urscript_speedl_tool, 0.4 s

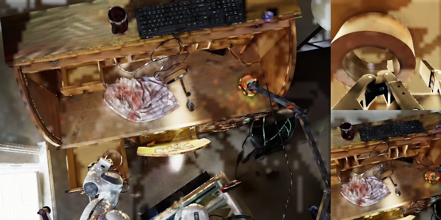R -363 1506 40, -8 91 40, -98 0 -19, 44. Camera 1385, 0 98 22, 100 0 0

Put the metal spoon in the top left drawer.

speedl(in_tool([-0.001, 0.000, 0.001, 0.00, 0.00, 0.00]), a=5)
rq_move(121)
